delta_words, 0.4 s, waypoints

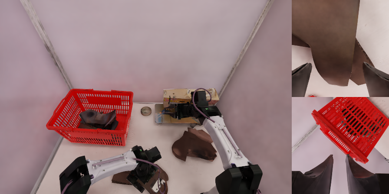R 118 583 477, -56 62 55, 4 68 -73, 20. L -35 826 221, 11 98 -16, -61 -6 -79, 83. Camera 878, 0 71 71, 100 0 0

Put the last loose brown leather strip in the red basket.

R right 0 open 1 L right 3 down 5 away 3 tipaway 1 ccw 1 tipright 2 open 1
